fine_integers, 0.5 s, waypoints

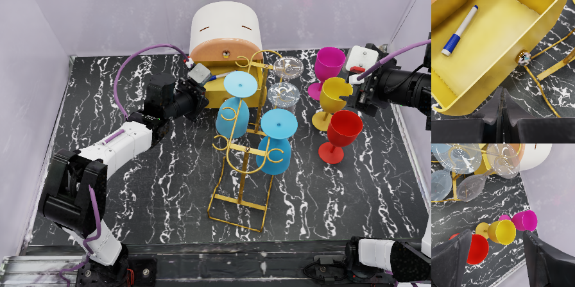R 284 -230 402, 61 65 -45, 76 -31 58, 60. L 427 68 166, 66 -66 -37, -72 -70 -4, 0. Camera -173 23 951, 51 2 -86, -1 -100 -3
28424,-22994,40222,-19068,-18052,-16133,6001,42651,6762,16649,21115,-9268,14642,0

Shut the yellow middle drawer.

28433,-22995,40138,-19093,-18035,-16126,5992,47086,6537,13560,20733,-8245,15433,0
